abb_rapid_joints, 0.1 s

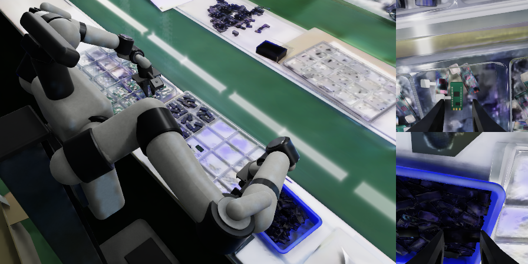R joints -15 83 -20 -122 -61 -67 -45, 325 -305 100, 1 0 -100, -11 99 0, 31. L joints -38 70 -57 -96 -8 4 -57, 392 328 39, -3 -15 -99, -99 12 1, 25. Camera -160 -621 981, 44 51 -74, 76 -65 0
T_ROB_R: MoveAbsJ [-14.7,82.6,-20.4,-122.3,-60.9,-67.1,-45.3], vmax, fine, tool0;
T_ROB_R: g_MoveTo 31.4;
T_ROB_L: MoveAbsJ [-38.4,70.4,-57.5,-95.7,-7.6,4.0,-57.2], vmax, fine, tool0;
T_ROB_L: g_MoveTo 25.0;

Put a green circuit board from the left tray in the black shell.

T_ROB_R: MoveAbsJ [-14.4,82.5,-20.5,-122.6,-61.2,-66.9,-45.3], vmax, fine, tool0;
T_ROB_R: g_MoveTo 22.7;
T_ROB_L: MoveAbsJ [-38.2,70.3,-57.4,-95.5,-7.7,3.9,-56.9], vmax, fine, tool0;
T_ROB_L: g_MoveTo 26.6;
